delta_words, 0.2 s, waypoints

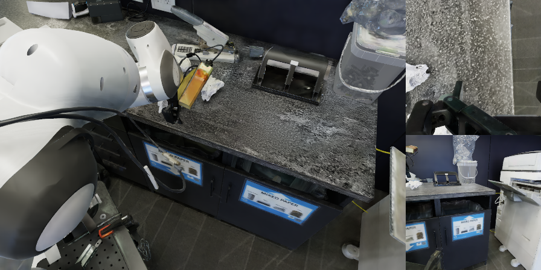R -50 658 564, 25 96 13, -45 23 -86, 88. Camera 749, 0 81 58, 100 -1 0

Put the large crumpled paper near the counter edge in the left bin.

R left 43 up 22 away 25 tipnear 6 ccw 29 tipright 13
